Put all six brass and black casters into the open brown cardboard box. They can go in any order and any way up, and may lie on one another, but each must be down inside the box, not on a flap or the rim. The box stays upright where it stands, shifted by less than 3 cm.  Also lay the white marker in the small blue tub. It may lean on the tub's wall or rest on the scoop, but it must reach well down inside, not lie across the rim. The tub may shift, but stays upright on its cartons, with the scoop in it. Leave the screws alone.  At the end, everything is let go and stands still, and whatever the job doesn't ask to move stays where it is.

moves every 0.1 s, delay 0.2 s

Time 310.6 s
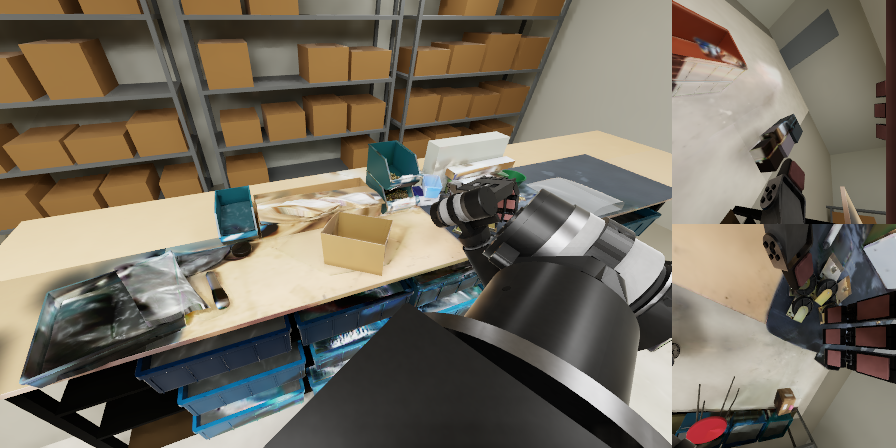C538 R619635434502562578598513486067e614640350 L350647216436534568576532556122e412654132 E456538

R507511503492497493500
R507511503492497492500
R507511503493496493500
R507511503492496493500
R507511503492497493500
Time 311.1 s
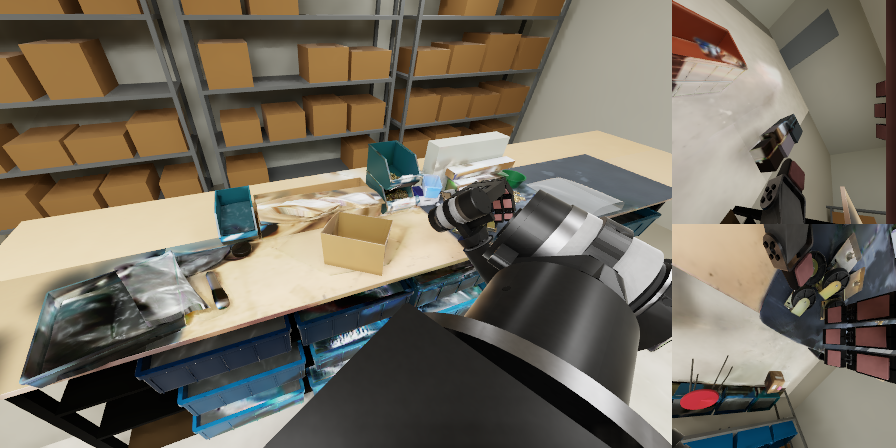C538 R622641436507573568600497493068e618638349 L350647216436534568576532556122e412654132 E456538

R507511503493497493500
R506512503493497494500
R506512503493497494500
R504509502495498495500
R502509500
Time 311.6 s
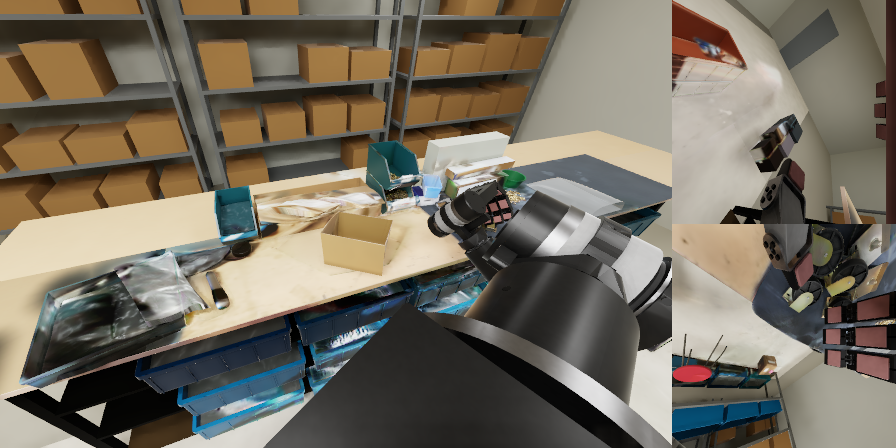C538 R626648438513581558599484500068e622637348 L350647216436534568576532556122e412654132 E456538

R500511500
R500513500
R500513499
R500512499
R500513500
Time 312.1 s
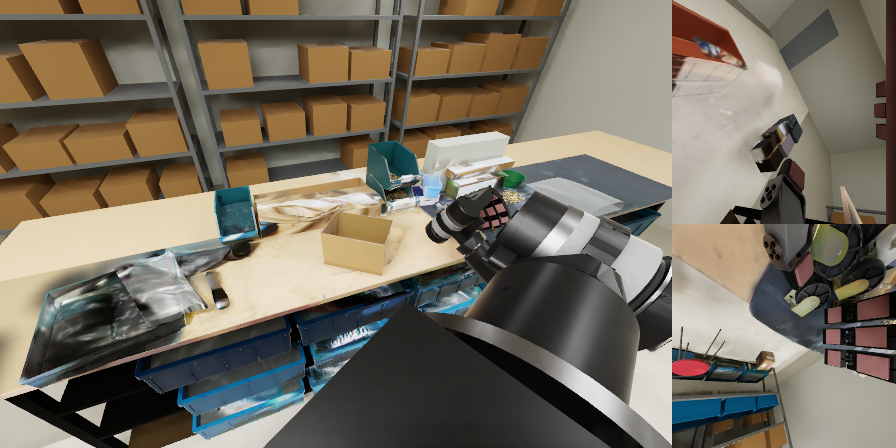C538 R626654438514581557598482501068e622638347 L350647216436534568576532556122e412654132 E456538

R500507500500500500489
R500501499500500500489
hold
hold
hold
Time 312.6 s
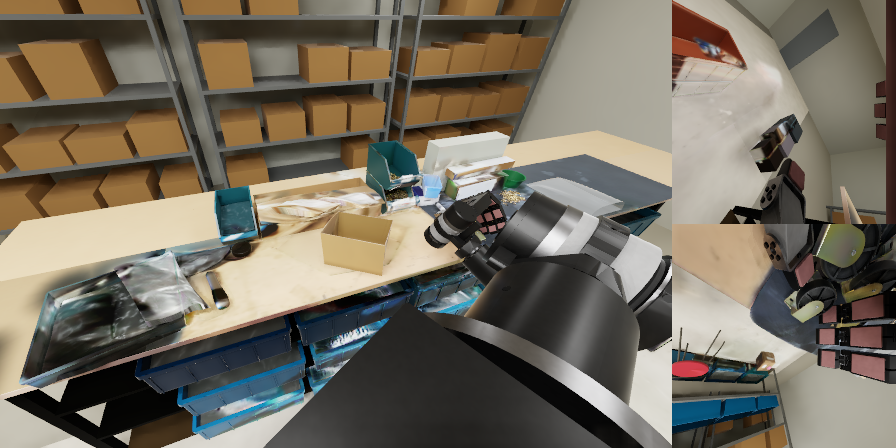C538 R626657438514581557598482501057e622638345 L350647216436534568576532556122e412654132 E456538

hold
R500500500500500500489
R500500500500500500489
hold
hold
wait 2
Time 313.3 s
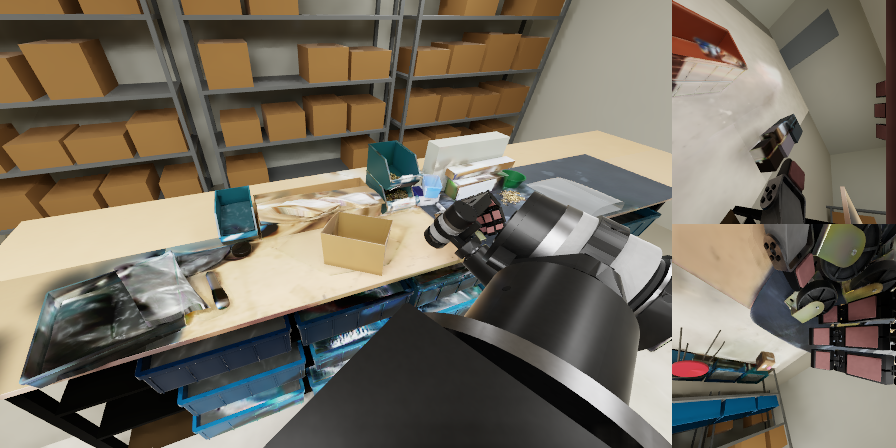C538 R626657438514581557598482501045e622638345 L350647216435534568576532556122e412654132 E456538

R500500500500500500489
R500500500500500500489
hold
hold
hold
hold
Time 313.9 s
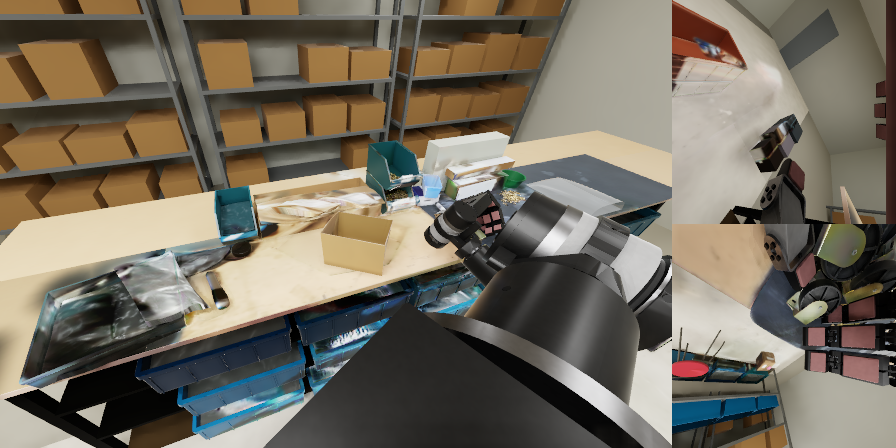C538 R626657438514581557598482501034e622638346 L350647216435534568576532556122e412654132 E456538

R500486500
R500471500
R500467501
R499468502
R496467501
R494467500
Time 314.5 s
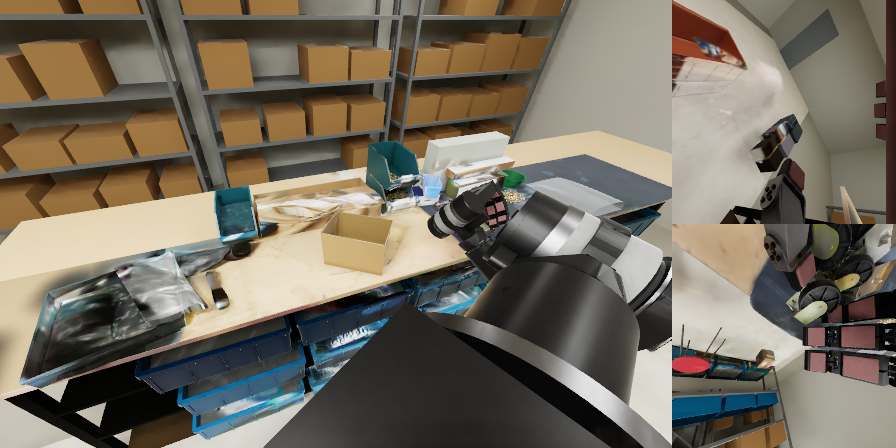C538 R626644438514582556598482501034e621636351 L350647216435534568576532556122e412654132 E456538

R478469497503500505500
R462469494505500508500
R456470494505501508500
R455472494505501508500
R453471493506500508500
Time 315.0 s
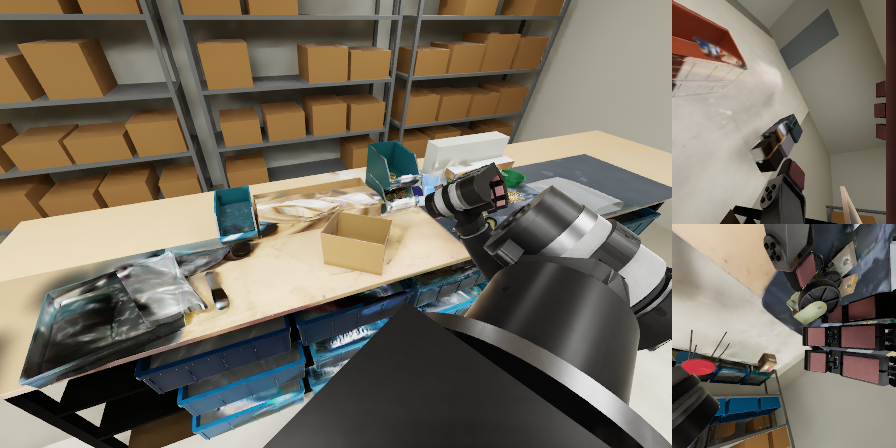C538 R613627435508580560600490499034e609635361 L350647216435534568576532556122e412654132 E456538

R453471493506501508500
R454472493505501508500
R454471494505500509500
R454471494505500508500
R454471493505501508500
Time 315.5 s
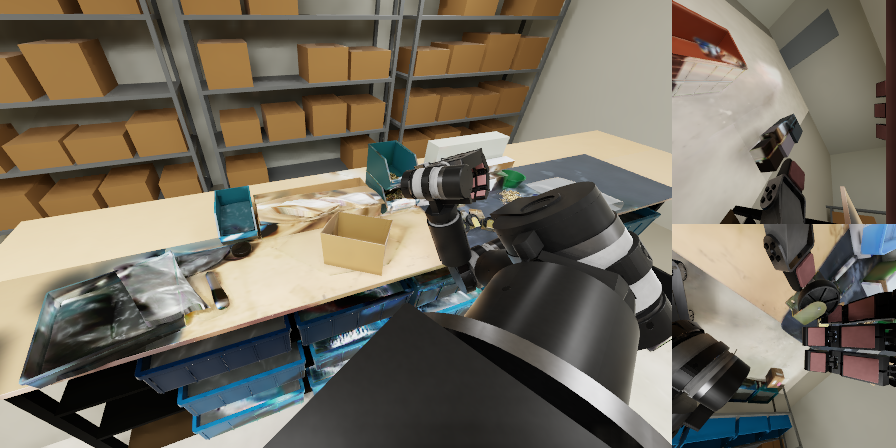C538 R588612430498574567600505497034e581632374 L350647216435534568576532556122e413654132 E456538

R454472492505501508500
R454471492505500508500
R474483496503500505500
R494496500
hold
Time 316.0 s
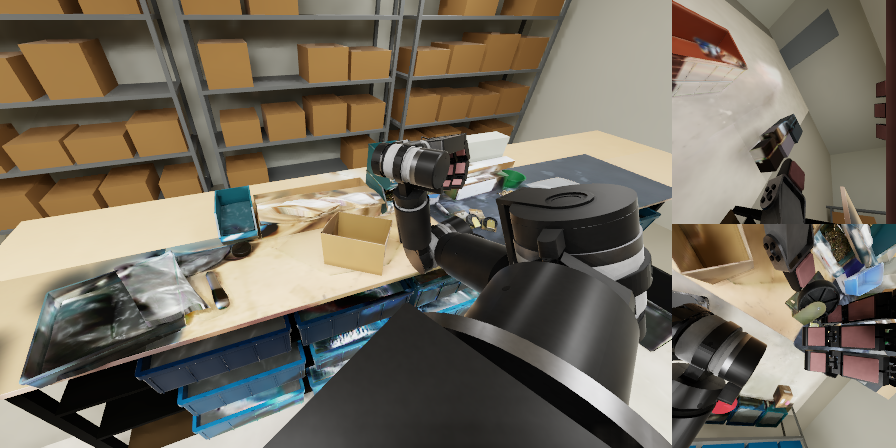C538 R567598427490568573598518497034e557624380 L350647216435534568576532557122e413654132 E456538

hold
hold
R497501500e498501498
R487506501502500503500e492504494
R475511501504500507500e485506488
R464515500504501509500e478508483
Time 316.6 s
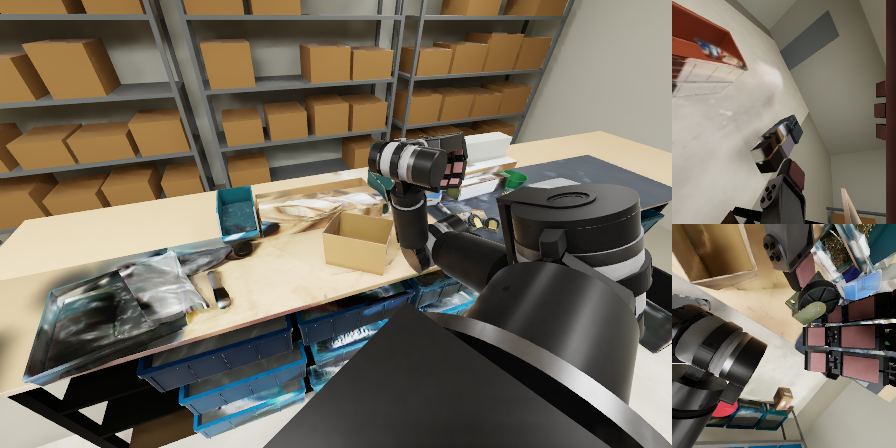C538 R565600427489566574598521496034e553624378 L350647216435534568576532556122e412654132 E456538

R455518498505501511500e472509477
R449520496506501512500e469510472
R445520492506502512500e467510468
R443518489507501512500e467508464
R444516487507501512500e469507462
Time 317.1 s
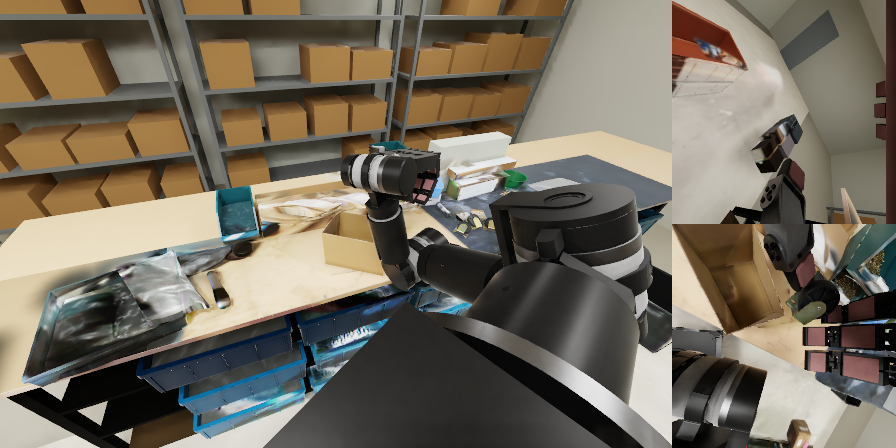C538 R540609426478553582591542497034e539628366 L350647216435534568576532556122e413654132 E456538

R447513484507501512500e471505462
R452509483507501511500e475503463
R459507483506501509500e479502466
R466504484505501507500e483501471
R475502487504500505500e488500478
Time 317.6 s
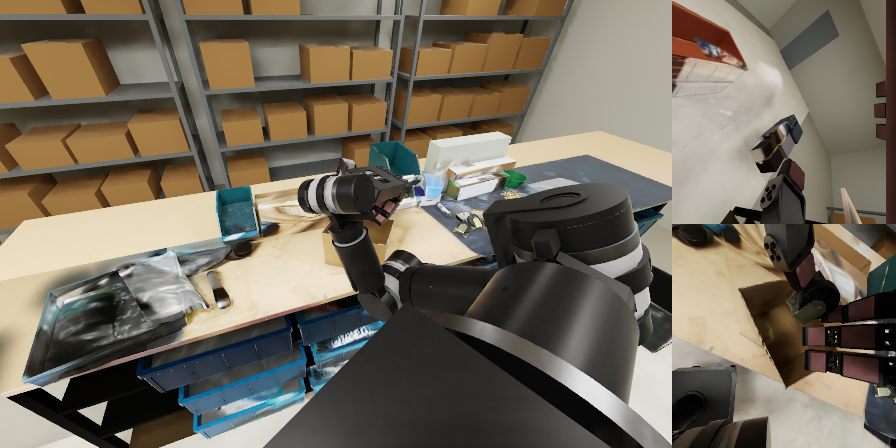C538 R513615418471534589579562502034e526631348 L350647216435534568576532556122e413654132 E456538

R485501492502499503500e494500487
R495501497e498500495
hold
hold
hold
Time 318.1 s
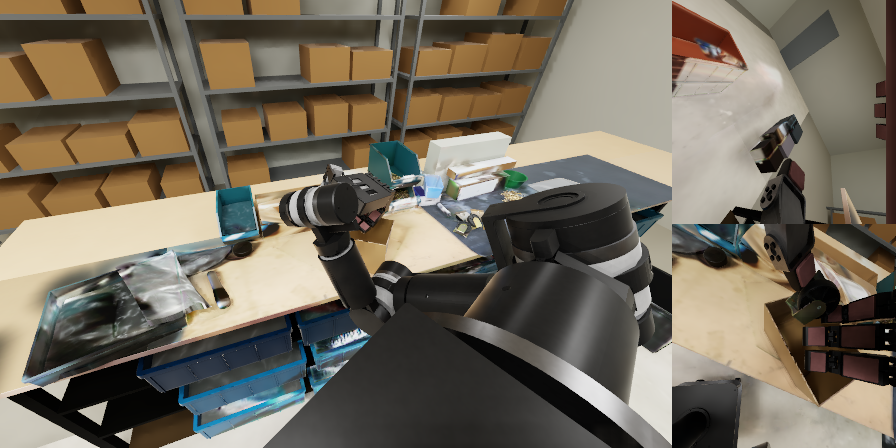C538 R506615415469529590575565504034e522632340 L350647216435534568576532556122e413654132 E456538

hold
R501506502
R502511503500501500500
R503513504
R502511503
R501511501
R500513500
R500514500
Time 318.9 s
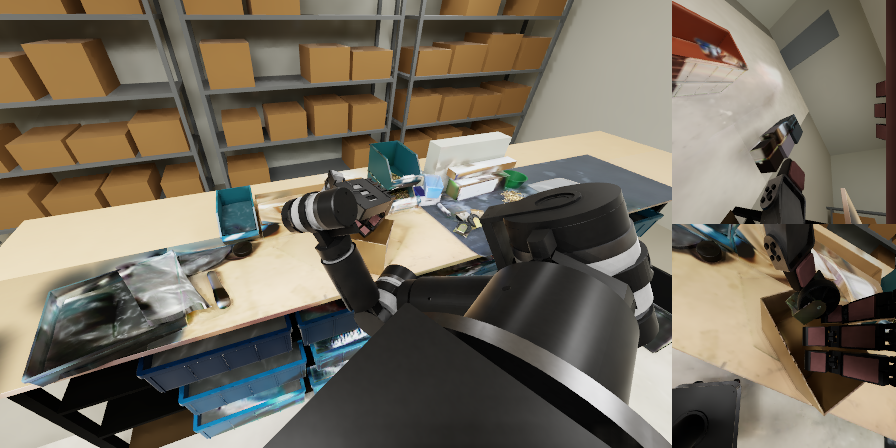C538 R506621416470529591575566504034e525634339 L350647216435534568576532556122e413654132 E456538

R501513500
R501513500
R500514500
R500514500
R501512500
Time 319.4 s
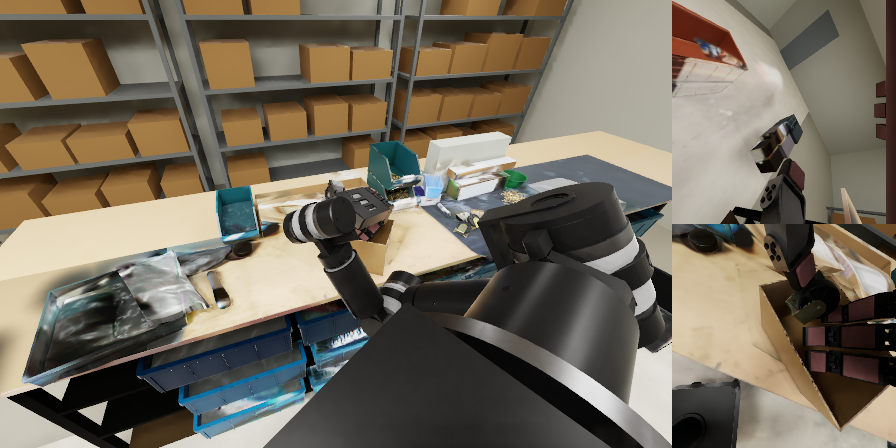C538 R506629416470529591575566504034e528638337 L350647216435534568576532556122e413654132 E456538

R501512500
R500513500
R500514499
R500513499
R500512500
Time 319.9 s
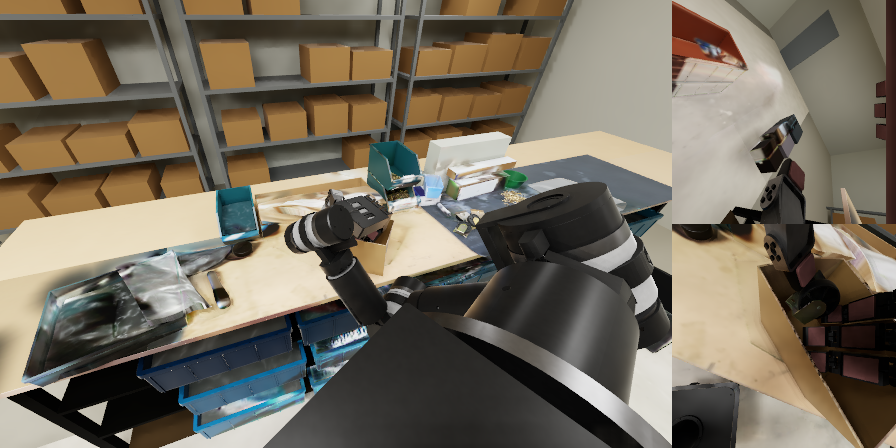C538 R506636416470529591575566504034e532641335 L350647216435534568576532556122e413654132 E456538

R501513500
R501513500
R500507500500500499528
R500502500500500499528
R500500500500500500508
